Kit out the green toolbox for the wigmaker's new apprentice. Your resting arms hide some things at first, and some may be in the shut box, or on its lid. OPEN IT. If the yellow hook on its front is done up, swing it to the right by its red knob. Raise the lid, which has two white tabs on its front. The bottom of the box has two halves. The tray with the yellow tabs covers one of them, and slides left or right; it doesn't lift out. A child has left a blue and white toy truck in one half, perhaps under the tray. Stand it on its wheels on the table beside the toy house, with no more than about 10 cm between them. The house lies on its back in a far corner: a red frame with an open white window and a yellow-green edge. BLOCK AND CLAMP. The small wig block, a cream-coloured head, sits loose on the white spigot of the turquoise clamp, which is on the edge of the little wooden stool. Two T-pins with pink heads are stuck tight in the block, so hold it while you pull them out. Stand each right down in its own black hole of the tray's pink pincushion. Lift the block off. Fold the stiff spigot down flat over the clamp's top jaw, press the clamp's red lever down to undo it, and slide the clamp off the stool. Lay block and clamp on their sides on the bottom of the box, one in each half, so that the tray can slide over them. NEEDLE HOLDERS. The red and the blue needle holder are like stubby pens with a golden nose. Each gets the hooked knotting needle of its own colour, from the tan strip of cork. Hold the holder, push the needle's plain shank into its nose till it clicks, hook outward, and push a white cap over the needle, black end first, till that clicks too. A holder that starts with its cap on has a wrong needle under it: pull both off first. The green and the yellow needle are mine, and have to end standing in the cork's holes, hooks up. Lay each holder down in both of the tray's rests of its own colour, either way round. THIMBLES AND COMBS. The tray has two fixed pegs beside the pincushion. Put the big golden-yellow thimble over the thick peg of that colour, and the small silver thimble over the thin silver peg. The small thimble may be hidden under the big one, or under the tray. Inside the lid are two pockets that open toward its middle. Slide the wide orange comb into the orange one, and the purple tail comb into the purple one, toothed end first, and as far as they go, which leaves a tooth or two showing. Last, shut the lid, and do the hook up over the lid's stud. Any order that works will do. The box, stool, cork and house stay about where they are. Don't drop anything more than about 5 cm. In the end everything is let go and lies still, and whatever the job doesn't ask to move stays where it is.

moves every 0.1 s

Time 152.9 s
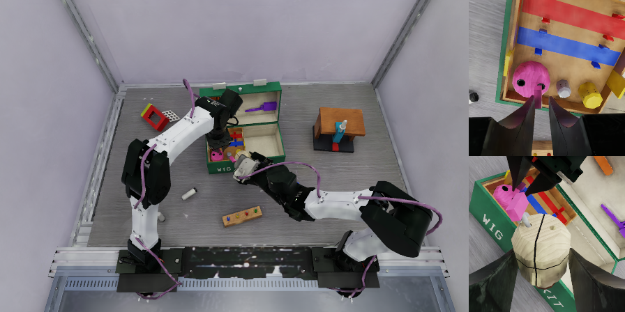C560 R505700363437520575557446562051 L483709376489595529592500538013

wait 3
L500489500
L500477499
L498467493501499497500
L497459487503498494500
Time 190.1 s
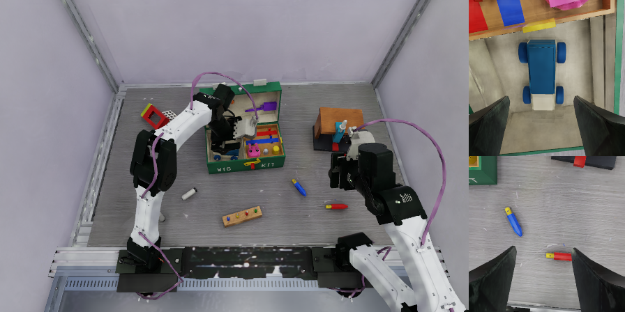C560 R574687343493565576600500509059 L487718387536593505496507400068

L502518500
L501523500
L502524501
L502524503
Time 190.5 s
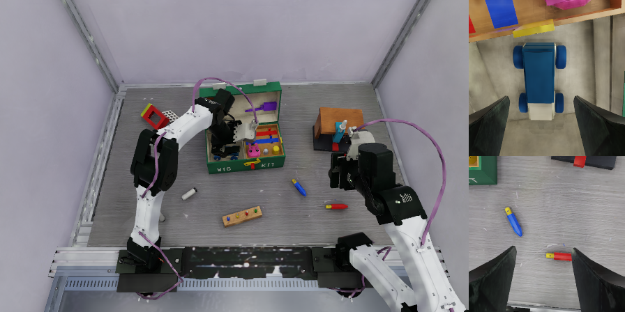C560 R574687343493565576600500509059 L487724386536593505496506400068

L502521502
L502517502
L502512502
L502509502
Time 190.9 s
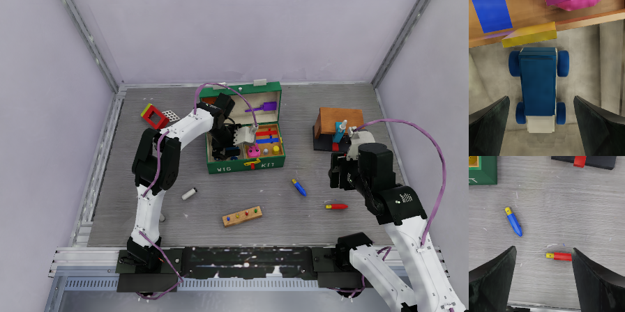C560 R574687343493565576600500509059 L487728386536593505496507400068

L502508501
L501508500
L501507500
L501506499
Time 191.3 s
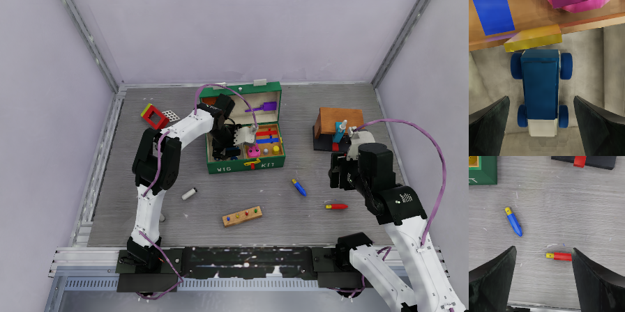C560 R574687343493565576600500509059 L487729387537593506496508400068

L501505499
L501504499
L500504499
L500504499
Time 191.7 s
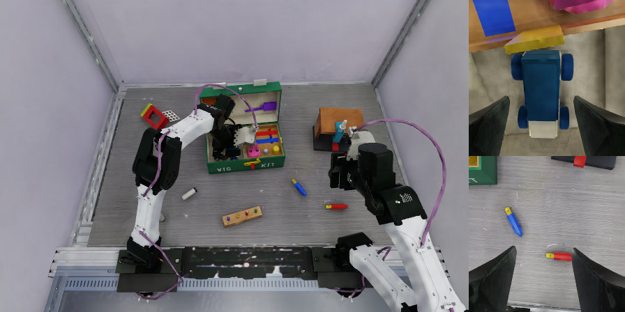C560 R574687343493565576600500509059 L487730387537593506496508400068

L500503498
L500502499
hold
hold
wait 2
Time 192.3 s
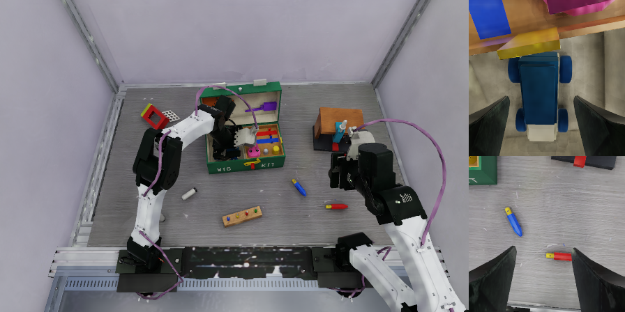C560 R574687343493565576600500509059 L487730387536593505496507400068

L499500500500500500460
L499500500500500500460
L500499500500500500460
L500499500500500500460
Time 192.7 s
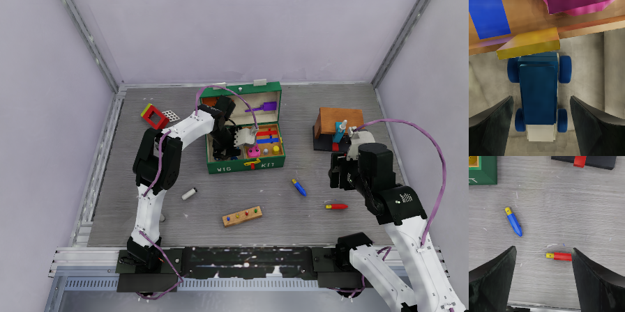C560 R574687343493565576600500509059 L487730386536593505496507400060

L500499500500500500460
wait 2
L500486500
L499472500
L499460500
L501448501
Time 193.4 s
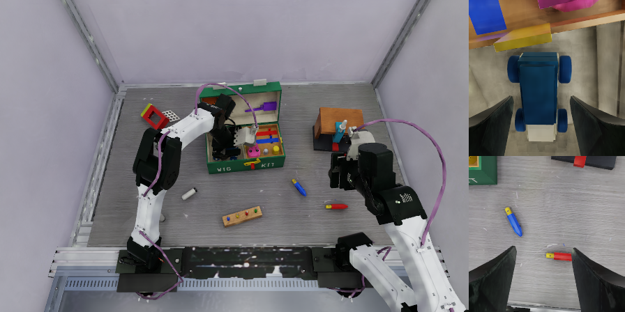C560 R574687343493565576600500509059 L487728386535594503496505400060

L501444501503497498490
L499445497503495498490
L498445494502494498490
L499442495503493497490
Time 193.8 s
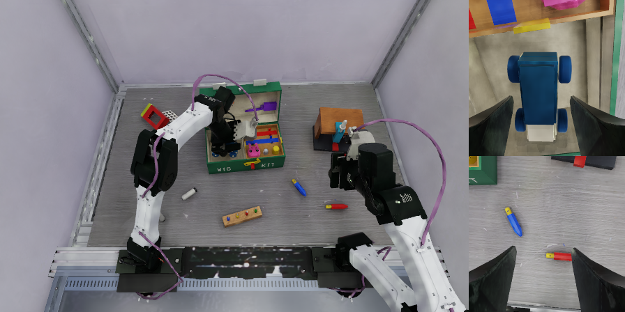C560 R574687343493565576600500509059 L487719385535594503500503400060

L500438496505492497490
L499436494505491497490
L497432492504489497490
L495428492504488496490
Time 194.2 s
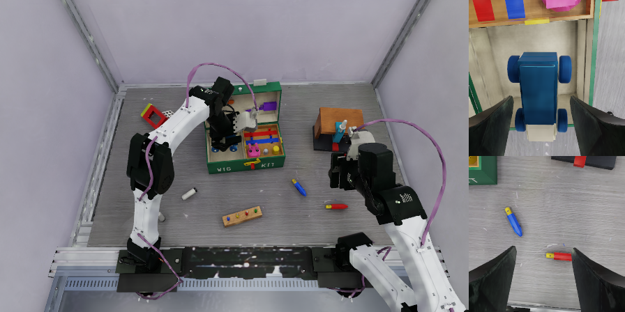C560 R574687343493565576600500509059 L487707383536593507508504400060

L489420490503485496490
L483414486503482497490
L463419487502477500490
L444429488502474503490
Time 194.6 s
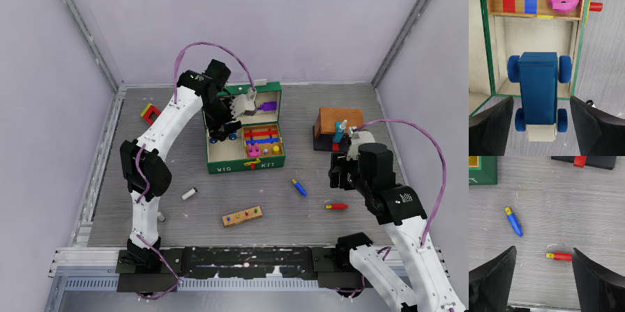C560 R574687343493565576600500509059 L484688382537592514523505403060

L425469493500476508490
L416504501499480512490
L419526514500482511490
L426533530502482509490
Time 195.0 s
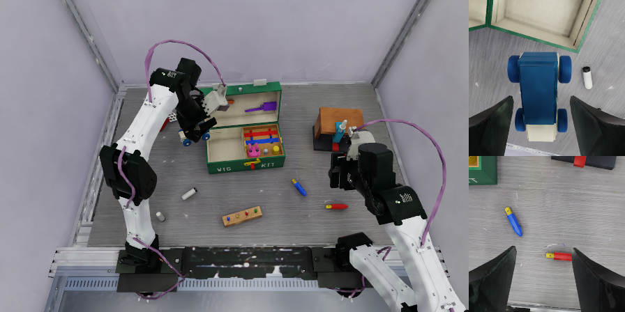C560 R574687343493565576600500509059 L461690380524596514544502410060

L442509558511477501490
L455487576517472495490
L471472583518470490490
L483460582519470486490
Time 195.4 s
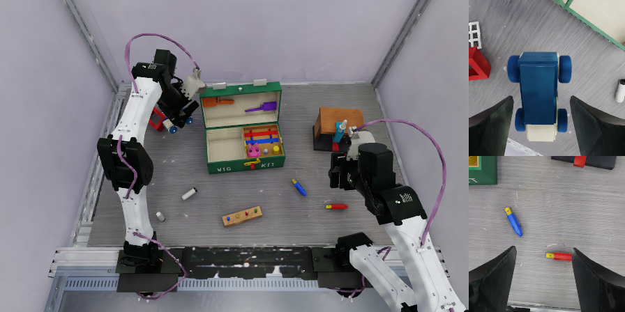C560 R574687343493565576600500509059 L447691400521593530566509426060

L486475567515472485490
L486494551509473485490
L486522528501479488490
L488535521499483492490
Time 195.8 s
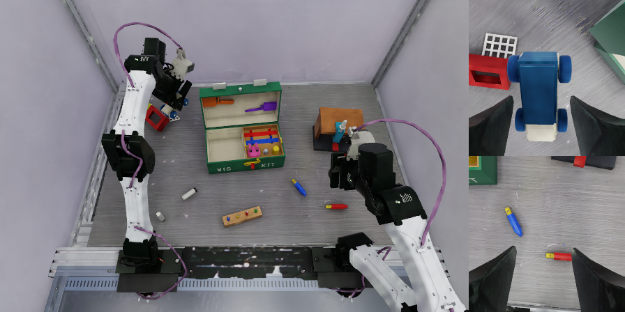C560 R574687343493565576600500509059 L443693413521589540583505445060

L491541514500489495490
L492542509500492497490
L491539507502494499490
L489534507503495501490
